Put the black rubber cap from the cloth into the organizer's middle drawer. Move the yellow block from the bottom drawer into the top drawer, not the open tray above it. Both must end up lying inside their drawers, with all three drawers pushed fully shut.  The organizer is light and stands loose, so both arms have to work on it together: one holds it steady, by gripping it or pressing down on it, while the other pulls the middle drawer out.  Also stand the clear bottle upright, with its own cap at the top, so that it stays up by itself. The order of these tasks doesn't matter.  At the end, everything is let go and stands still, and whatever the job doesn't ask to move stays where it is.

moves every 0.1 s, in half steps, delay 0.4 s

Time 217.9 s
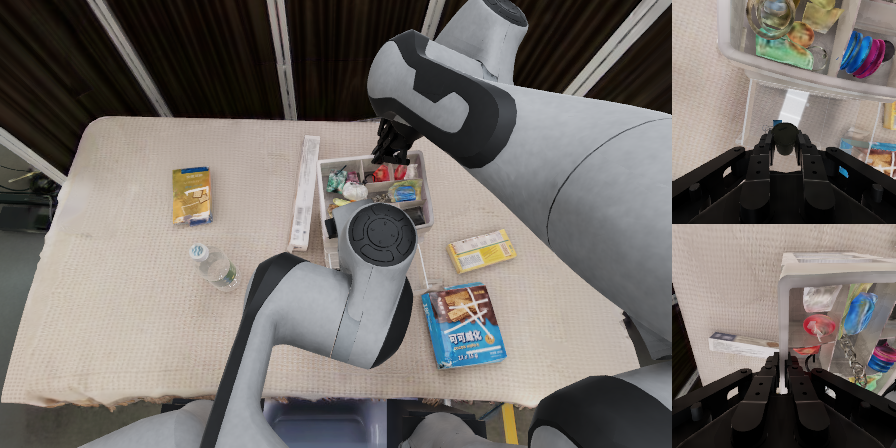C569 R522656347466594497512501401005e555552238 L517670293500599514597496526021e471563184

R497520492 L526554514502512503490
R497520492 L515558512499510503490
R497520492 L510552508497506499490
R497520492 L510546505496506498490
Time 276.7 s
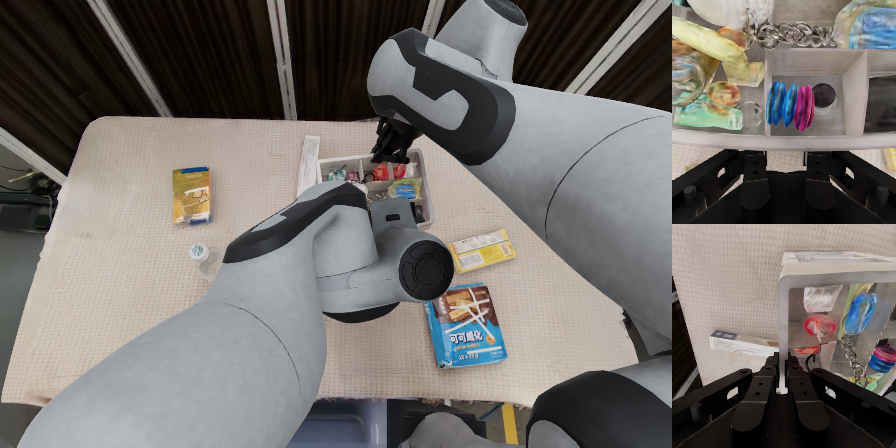C569 R522656348465594497513502401005e555552239 L522678310494591540599500515031e459551223

R500520486496504498495 L502494506502500499531
R500520486496504498495 L502494506502500499531
R500520486496504498495 L502494506502500499531
R501520483494502499495 L499494506500498500518
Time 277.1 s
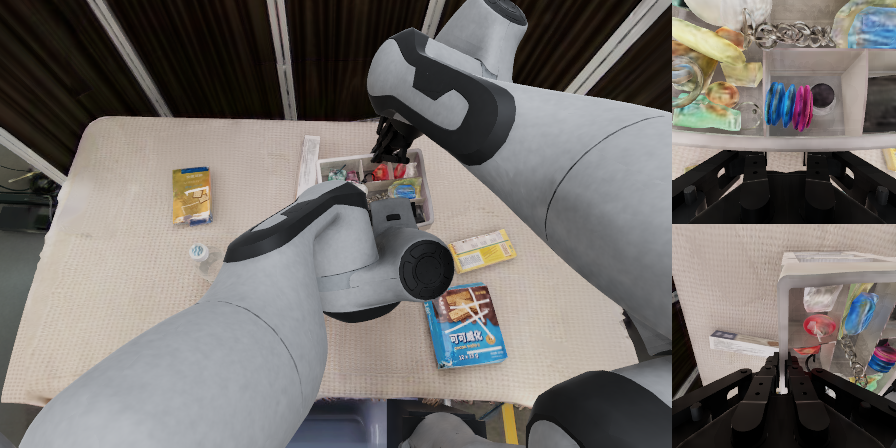C569 R522656348465594497513502401005e555552239 L522678310494592540599500515031e459551223

R502520482494502499495 L502494506502500499509
R502520482496502498495 L500494507502500499509
R502520482496502498495 L501494502502500499509
R502520482496502498495 L501494497502500499509
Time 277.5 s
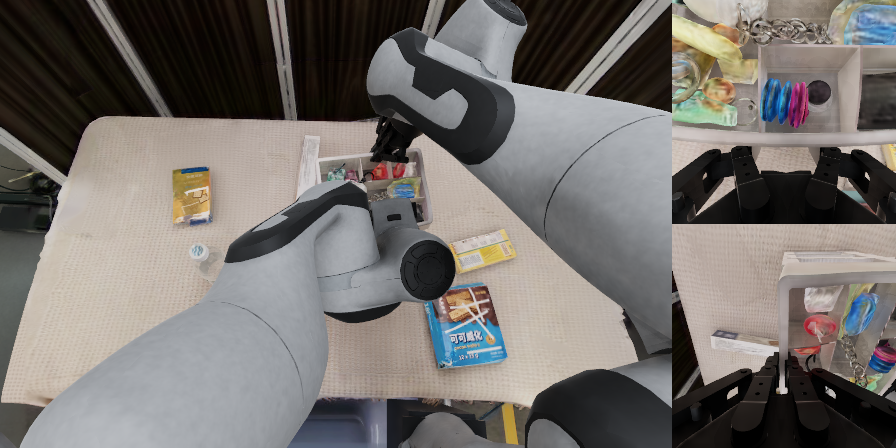C569 R522656348465594498513502401005e555552239 L523678310494591540599501515053e459551223

R502520482496502498495 L505494485502500499509
R502520482496502498495 L506492472502500499509
R502520482495502496495 L509492451502500499509
R502520482495502496495 L511494433499500498509
R505520482495502496495 L517496413493500497510
R508522483495502496494 L518500407488500493510
R506522484496504498494 L515498421486502493509
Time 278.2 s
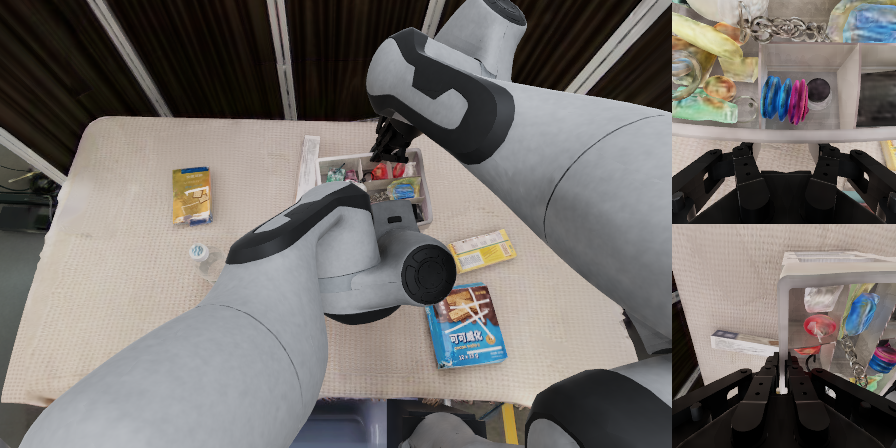C569 R521656348465594498513502401005e555552239 L522677309492590543599501515053e457551224

R507522486496504498495 L514498426488502493509
R507522486496504498495 L512498435491502494509e446502538
R507520486496504498495 L510498439496502493509
R507520486496504498495 L510498446497502495509
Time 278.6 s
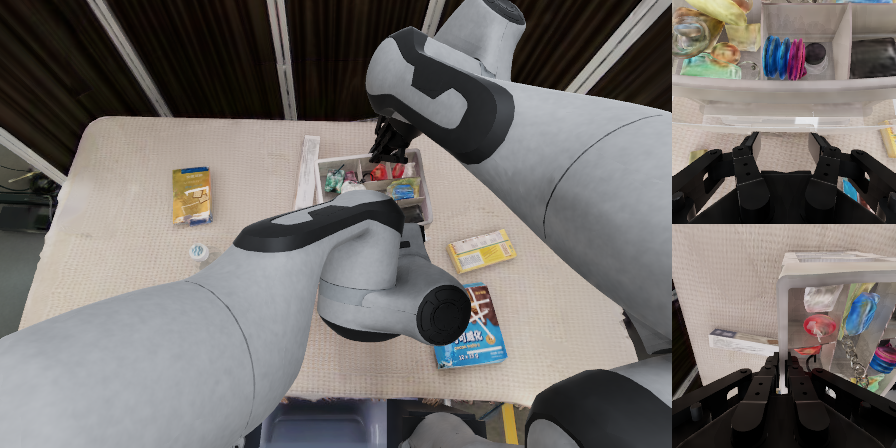C569 R521655348465594497514502401006e554552239 L524677299491590543599502516053e448549230

R507520486496504498495 L509498451497502495509
R507520486496504498495 L508498454496502493509
R507520486496504498495 L508498454496502493509e469500515
R508520487496504498495 L508498454496504493509e468500514
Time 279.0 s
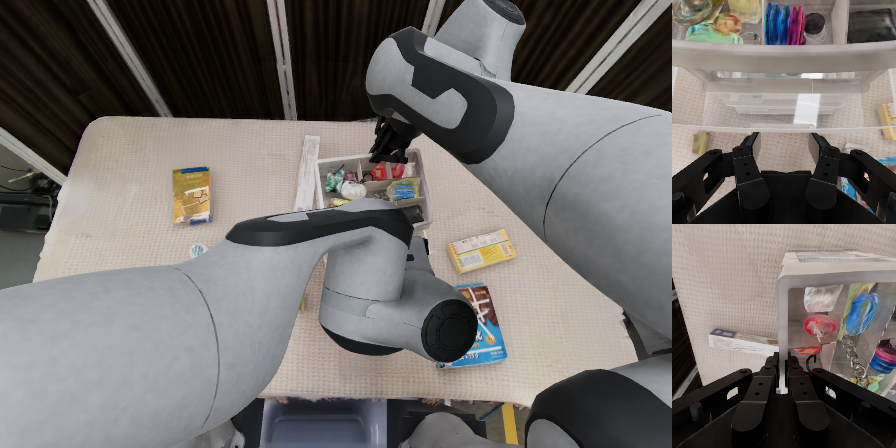C569 R521656348465593497514502401006e554552239 L525677293491590542599502516053e444549234

R508520487496506498495 L506498458496504493509
R508520487496506498495 L507498460496504493509
R508520487496506498495 L507498460494502494509
R507520488498506497495 L507496462494502494509
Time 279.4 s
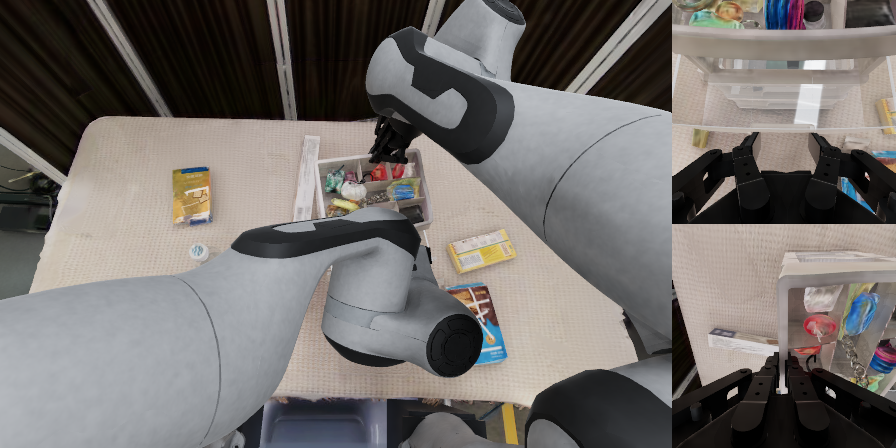C569 R521656348465593496514502401005e554552239 L526677290491590542599502516053e443549233

R507520488498506497495 L506496465494502494509
R507520488498506497495 L505496468494504494496
R507520488498506497495 L505496468494504494500
R507520488498506497495 L505496468494504494500e473500510
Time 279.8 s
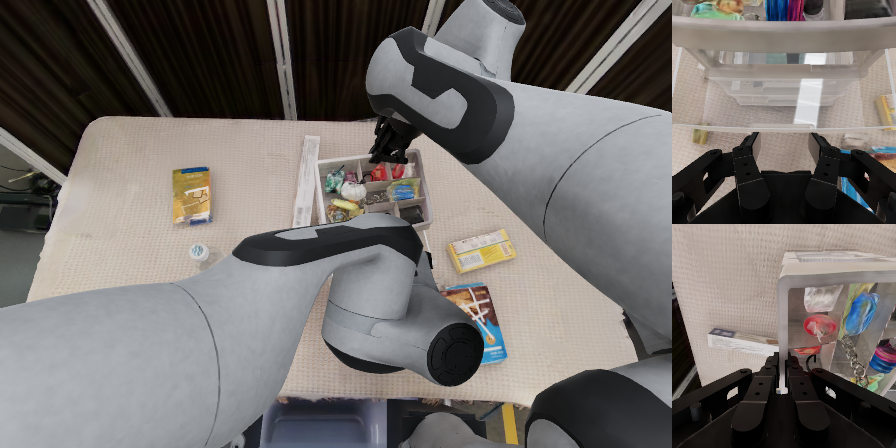C569 R521656347465593496514501401005e554552239 L526677289491590542599502516053e443549232

R510520489498506497495 L505496468494504494500e472500509
R508520490498506497495 L505496471494502494500
R508520490498506497495 L503498479494500494500
R508520490498506497495 L503498486496500493500
